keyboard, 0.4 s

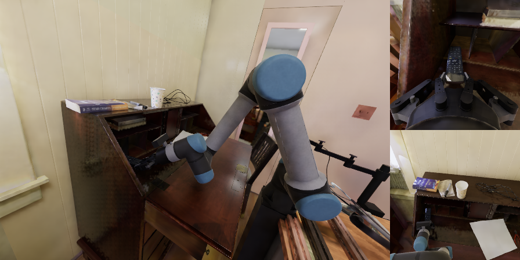R -174 374 521, -79 59 19, 23 0 97, 47. Camera 422, 6 32 95, 98 -17 0

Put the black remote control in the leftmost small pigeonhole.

> a18 f1 w6 x40
